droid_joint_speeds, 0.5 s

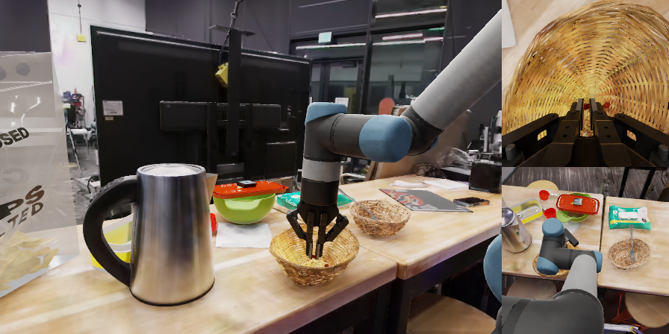R joints -181 -89 139 -141 -90 44, 364 128 43, 1 0 -100, -71 -71 -1, 8. Camera -40 606 324, 79 -59 -18, -60 -80 3

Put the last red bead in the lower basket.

[0.00, 0.00, 0.00, 0.01, 0.00, 0.00, 0.96]
